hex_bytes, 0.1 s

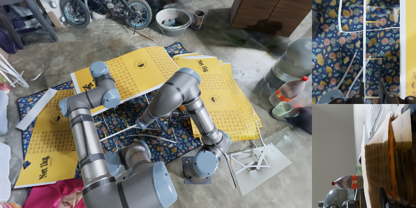R 270 1090 521, 99 12 -8, -12 99 4, 31. L -234 816 462, 0 100 0, -43 -1 90, 24. Camera 1208, 0 86 50, 100 0 0

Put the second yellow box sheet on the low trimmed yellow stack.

8028127938057FD809A88800800800800800800B9B
